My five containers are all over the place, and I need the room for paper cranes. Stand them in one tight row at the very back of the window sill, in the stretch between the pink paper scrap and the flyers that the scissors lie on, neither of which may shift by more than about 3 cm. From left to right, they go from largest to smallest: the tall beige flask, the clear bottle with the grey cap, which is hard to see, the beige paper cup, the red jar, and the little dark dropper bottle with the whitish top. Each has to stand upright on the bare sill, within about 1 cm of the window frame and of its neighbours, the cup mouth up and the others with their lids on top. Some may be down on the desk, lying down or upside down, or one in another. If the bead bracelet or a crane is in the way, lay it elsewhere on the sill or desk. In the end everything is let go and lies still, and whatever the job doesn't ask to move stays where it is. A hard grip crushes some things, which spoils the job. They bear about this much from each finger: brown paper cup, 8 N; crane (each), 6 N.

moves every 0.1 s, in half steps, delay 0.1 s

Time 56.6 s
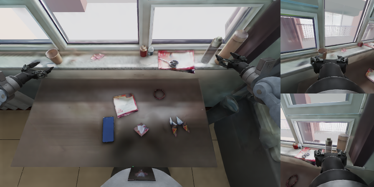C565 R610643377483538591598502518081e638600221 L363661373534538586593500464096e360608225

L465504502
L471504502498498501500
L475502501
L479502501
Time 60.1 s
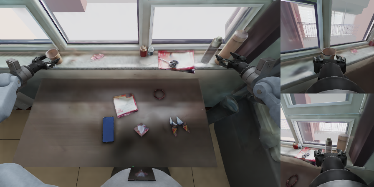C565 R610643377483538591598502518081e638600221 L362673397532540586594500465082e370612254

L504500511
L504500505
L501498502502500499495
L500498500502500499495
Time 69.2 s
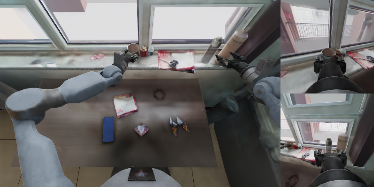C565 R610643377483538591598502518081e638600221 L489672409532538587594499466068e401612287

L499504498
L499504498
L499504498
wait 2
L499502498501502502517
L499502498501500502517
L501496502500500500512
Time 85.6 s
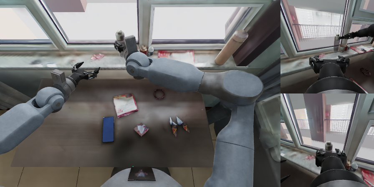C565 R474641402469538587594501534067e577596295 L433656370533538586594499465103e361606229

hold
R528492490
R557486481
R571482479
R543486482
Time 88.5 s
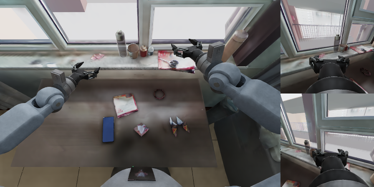C565 R551624379468532589594501534094e632597244 L433656370533538586594499465103e361606229

R548494491
R562494490502498499500
R580494492
R556496497
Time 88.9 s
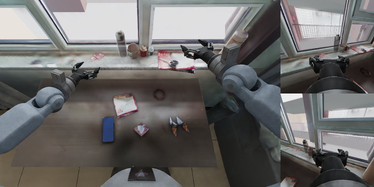C565 R563623377467532589594500535094e635599235 L433656370533538586594499465103e361606229

R554494495503502501500
R561496493
R582498496
R557496499
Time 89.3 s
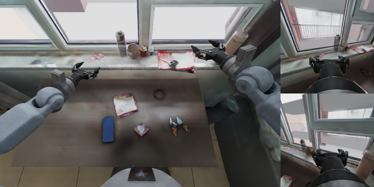C565 R574622376467531589594500535094e637602227 L433656370533538586594499465103e361606229

R557496499
R564498496503500501500
R583498500
R559502500
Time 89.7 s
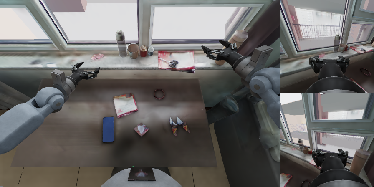C565 R586622375467529590594500535094e638604222 L433656370533538586594499465103e361606229

R556502501
R564502500
R584502502503502501500
R562502501
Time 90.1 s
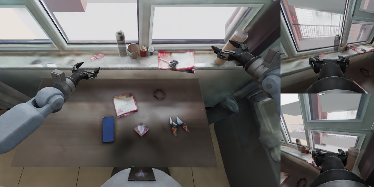C565 R598622375466528590594500535094e639605219 L433656370533538586594499465103e361606229

R560506502
R564506500
R584506502501504502500
R562504501
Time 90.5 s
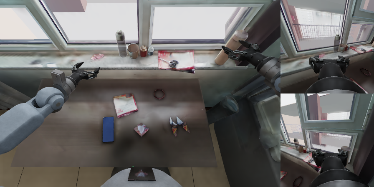C565 R610622375466527590594501535094e639606217 L433656370533538586594499465103e361606229

R560506502
R566504500503500501500
R579506501
R560508502
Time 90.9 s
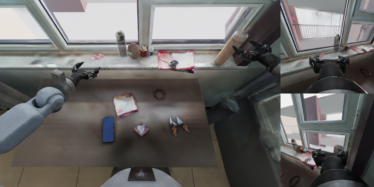C565 R623622375466526590594501535094e639606217 L433656370533538586594499465103e361606229

R549506501
R539504503
R541504502
R534504500
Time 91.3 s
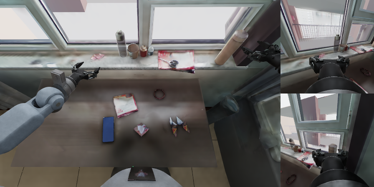C565 R631623375467526591594501534094e639606218 L433656370533538586594499465103e361606229

R526504501
R520504501
R515504501
R513504502
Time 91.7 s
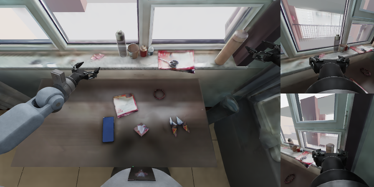C565 R635623375467526591594501534094e639605218 L433656370533538586594499465103e361606229

R513504502
R511504500
R513504500500500500500
R511504500
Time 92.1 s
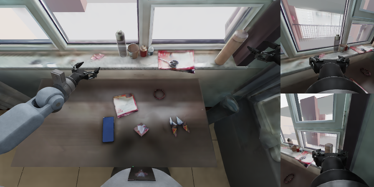C565 R638623375467526591594501534094e639605219 L433656370533538586594499465103e361606229

R507502502
hold
hold
hold
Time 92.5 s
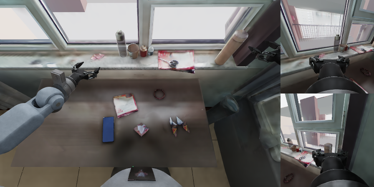C565 R639623375467526591594501534094e638605221 L433656370533538586594499465103e361606229

hold
R488516526
R478528551
R481524537
R489520534
R490520544
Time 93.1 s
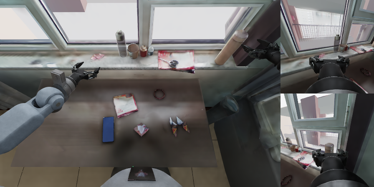C565 R636627383467525591594501534094e638603227 L433656370533538586594499465103e361606229

R483520534
R489512529
R496510531
R489510534
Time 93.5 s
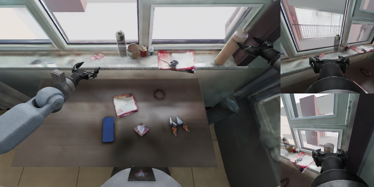C565 R632630390467526591594501534094e636602234 L433656370533538586594499465103e361606229

R496508518
R501506515
R499506515
R493506517
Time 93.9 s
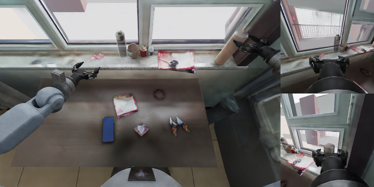C565 R630631394467526591594501534094e635602238 L433656370533538586594499465103e361606229

R497506514
R500504511
R499502509
R499502509
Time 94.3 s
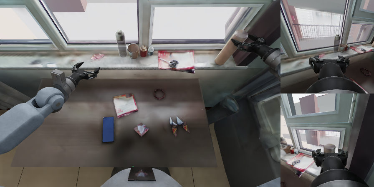C565 R630632397467526591594501534094e634602241 L433656370533538586594499465103e361606229

R497504510
R499504509
R499502504500500500460
R501500502503500501460
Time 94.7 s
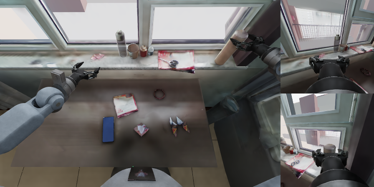C565 R629633398467526591594501534084e633602242 L433656370533538586594499465103e361606229

R501500502503500501460
R500502500500500500460
R500502500498500501460
R500502500498500501460
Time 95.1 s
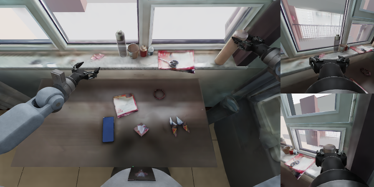C565 R629632398467525591594501534065e633602243 L433656370533538586594499465103e361606229

R500502500500500500460
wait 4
R488470496
R475440494
R448442491
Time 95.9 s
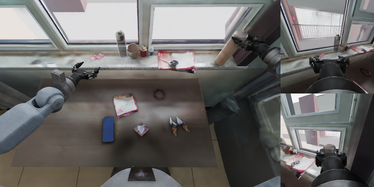C565 R628631397467528590594502534065e634601241 L433656370533538586594499465103e361606229

R430454489506496500490
R417476483503494501490
R445478490
R445472490504496501490
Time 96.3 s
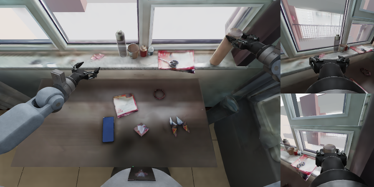C565 R615627395465527590593502536065e635601237 L433656370533538586594499465103e361606229

R440474488
R420472484504496501490
R439474490505496502490
R445474490505496502490
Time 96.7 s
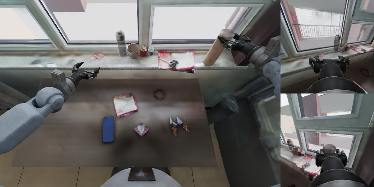C565 R603626392464527589593501537065e636601235 L433656370533538586594499465103e361606229

R442476487
R422472484
R440472488
R445474488
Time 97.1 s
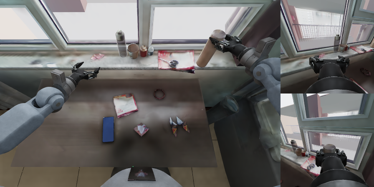C565 R591625389463527589593501538065e636601234 L433656370533538586594499465103e361606229

R443476489503498501490
R420474484503494501490
R443472491
R443474489
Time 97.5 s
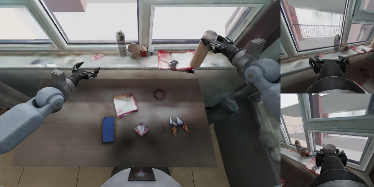C565 R580624387462527588592502539065e636600235 L433656370533538586594499465103e361606229

R436474489
R416474486504496501490
R439476490504494501490
R446476492504496501490
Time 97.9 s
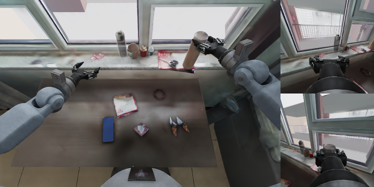C565 R568623384461527588592501540065e635599237 L433656370533538586594499465103e361606229

R440476494
R415474488505496502490
R439476490503496503490
R445480494503496501490
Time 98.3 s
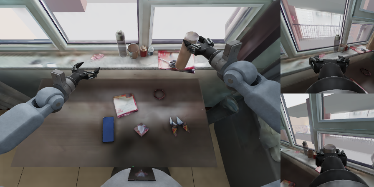C565 R556622383460527588591502541065e634598241 L433656370533538586594499465103e361606229

R439482497
R418480491
R442482493
R445482496503496501490
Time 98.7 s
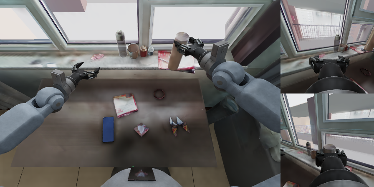C565 R544622382460527588591501541065e631596247 L433656370533538586594499465103e361606229

R438482499
R420480497504496501490
R443482495504496501490
R447484500
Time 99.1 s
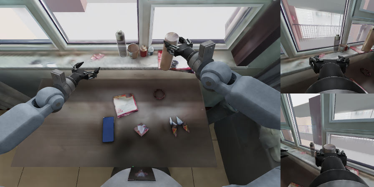C565 R533622381459527587590501543065e627595254 L433656370533538586594499465103e361606229

R437484504503498503490
R417484500503494503490
R449484501
R450484503
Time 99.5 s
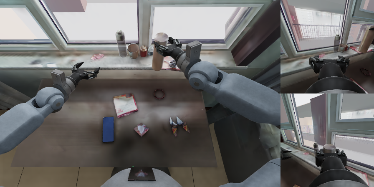C565 R520622381457527586589501545065e622593261 L433656370533538586594499465103e361606229

R441484508
R419486506
R449484506503498501490
R452484509
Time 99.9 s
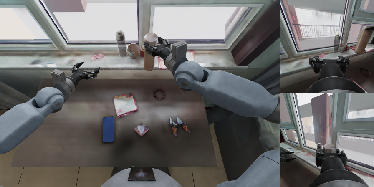C565 R508622381456527586589501545065e615592270 L433656370533538586594499465103e361606229

R443486514503498501490
R421488512503496503490
R453486511
R454486513503498501490
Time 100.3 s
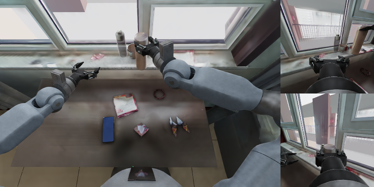C565 R496623383455527585589501546065e608591277 L433656370533538586594499465103e361606229

R442486517
R424488515
R451488511
R454486514503498503490
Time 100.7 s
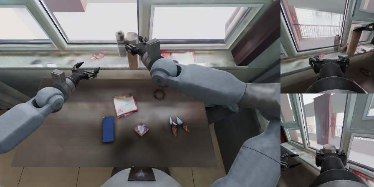C565 R485624385454527585588501547065e598591284 L433656370533538586594499465103e361606229

R443486519
R425488516
R451486511
R457486516503500501490
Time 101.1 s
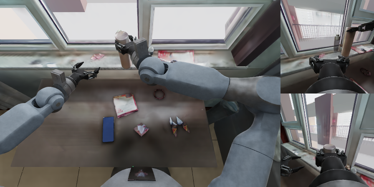C565 R473625387453527584587501549065e589592289 L433656370533538586594499465103e361606229

R444488520503500501490
R425490516501496502490
R452488513
R461488527
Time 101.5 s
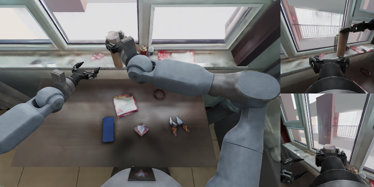C565 R461626390452527583587501550065e579592294 L433656370533538586594499465103e361606229

R450492539
R440494539
R464490530
R490490536e481518507
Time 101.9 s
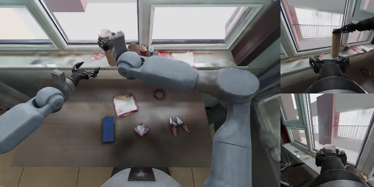C565 R452627396452527583587501550065e570594297 L433656370533538586594499465103e361606229

R498492541503500503490e487520505
R500494540
R500490534
R499490528
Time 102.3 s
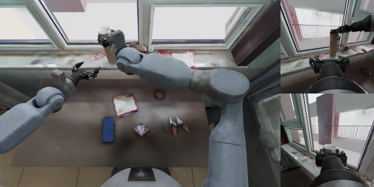C565 R451628402451526583586501550065e566597298 L433656370533538586594499465103e361606229

R499490522
R500490517
R499490515
R499490515
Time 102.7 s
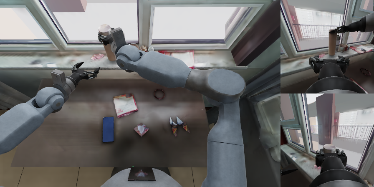C565 R451629406451526583587501550065e565598298 L433656370533538586594499465103e361606229

R498490513e496514501
R498488513e496514501
R498488511
R498484507
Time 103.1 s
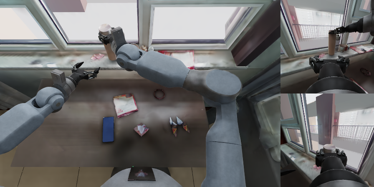C565 R451630408452527583587501550065e564600299 L433656370533538586594499465103e361606229

R499484504
R499484503
R499484503
R499484503
R499484503
R499486503
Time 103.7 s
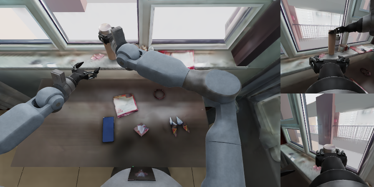C565 R451629408452526583587501550065e563600299 L433656370533538586594499465103e361606229

R498488501
R498492501
hold
hold
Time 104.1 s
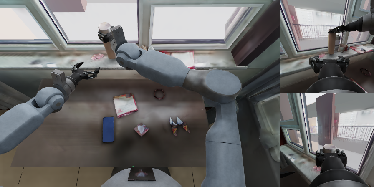C565 R451628408451526584587501550065e563600299 L433656370533538586594499465103e361606229

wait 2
R505504507
R507508512
R510512516
R509516512
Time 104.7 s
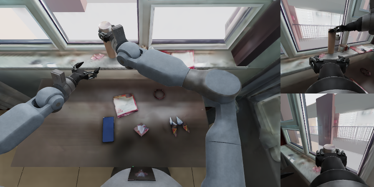C565 R452628410451525584587501550065e563600299 L433656370533538586594499465103e361606229

R506514506
R503514503
R503516503
R503518503
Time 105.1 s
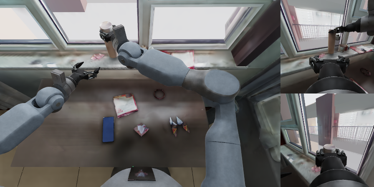C565 R453629411451525584587501550065e563602299 L433656370533538586594499465103e361606229

R503518503e501520502
R501516502e503520501
R500512500
R503506501
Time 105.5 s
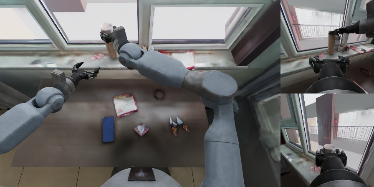C565 R453631412451525584587501550065e563604299 L433656370533538586594499465103e361606229

R502504499
R502504499
R500504500
hold
R500502500500500500514
R500500500500500500514
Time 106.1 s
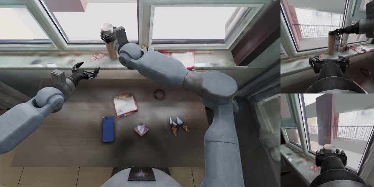C565 R453632412451525584587501550065e563604299 L433656370533538586594499465103e361606229

R500500500500500500512
R502504499500500500505
R502504499
R502504499
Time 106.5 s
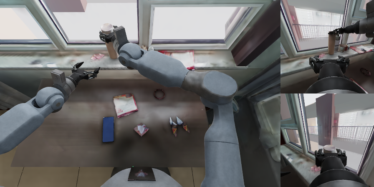C565 R453631412451525584587501550077e565604298 L433656370533538586594499465103e361606229

R499504498
R514496474
R528490449
R523484451
R516484445
R522484443
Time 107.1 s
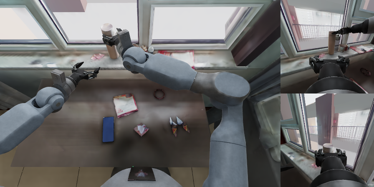C565 R459630403452525584587501549077e573602297 L433656370533538586594499465103e361606229

R523486447
R515486454
R507490468
R508468474500498500526
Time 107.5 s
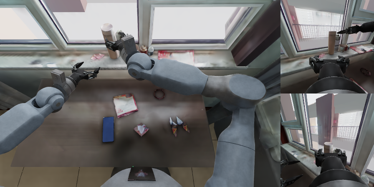C565 R463628394452525584587501550077e580600294 L433656370533538586594499465103e361606229

R511444473500500500526
R507450483501500502518
R497480492501498502505
hold
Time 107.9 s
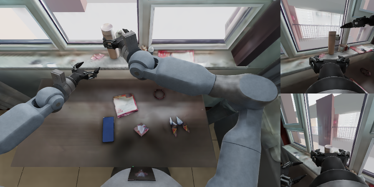C565 R464620391451525584586501550103e583597293 L433656370533538586594499465103e361606229

hold
hold
hold
hold
